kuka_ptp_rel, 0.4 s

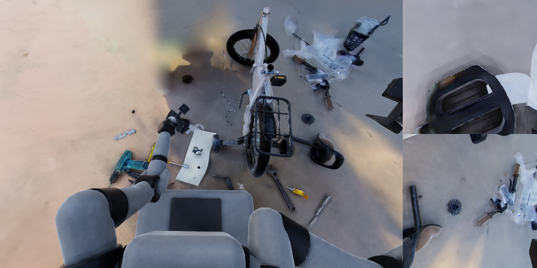R joints 41 79 92 -105 22 12 -83, 380 -531 532, 69 11 -71, 67 -44 59, 89. L joints -8 -10 2 -68 -48 28 -42, 591 94 54, 49 -30 -82, -66 -74 -12, 88. Camera 89 -34 933, 43 1 -90, 0 -100 -1

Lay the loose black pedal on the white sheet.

L: PTP_REL {A1 -2.25, A2 -0.05, A3 2.45, A4 7.18, A5 0.37, A6 -5.86, A7 1.58}
L: GRIP(90.0)
